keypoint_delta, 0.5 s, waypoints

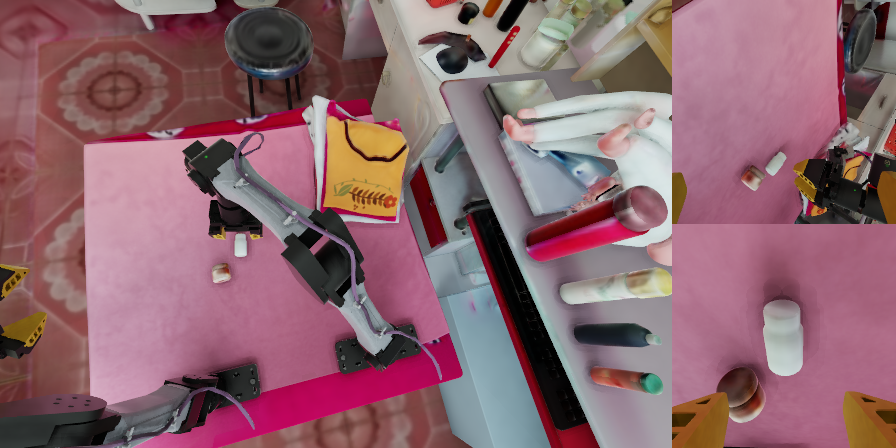R -148 700 205, -6 96 -26, 99 8 6, 55. L -449 572 49, 22 65 73, 11 -75 65, 93. Camera 776, 10 94 32, 99 -11 0

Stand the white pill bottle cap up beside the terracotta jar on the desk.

R501504512497494493487500498 L500500500
